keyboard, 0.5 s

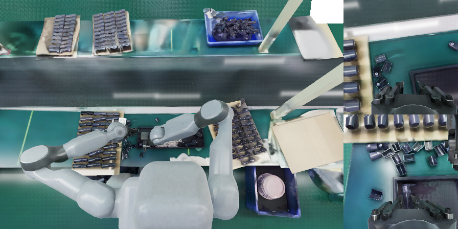R -209 1258 232, -42 91 0, 0 1 100, 17. L -269 1217 325, 9 94 32, 99 -5 -15, 28. Camera 1285, -1 94 33, 100 1 0

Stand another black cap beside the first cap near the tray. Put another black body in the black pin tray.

R> r17 z14 L> a18 f1 s55 k3 q10 j1 x1
